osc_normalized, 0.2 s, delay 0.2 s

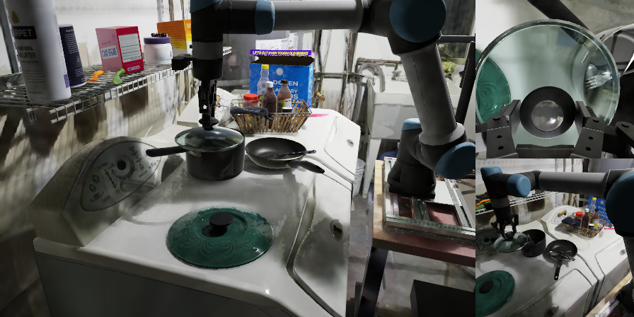R 562 416 207, 2 -2 -100, 25 -97 3, 51. Camera 182 1233 467, 32 -87 -38, -94 -34 0

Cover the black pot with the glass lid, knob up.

[0.041, -0.170, -0.027, 0.000, 0.000, 0.000, 0.75]
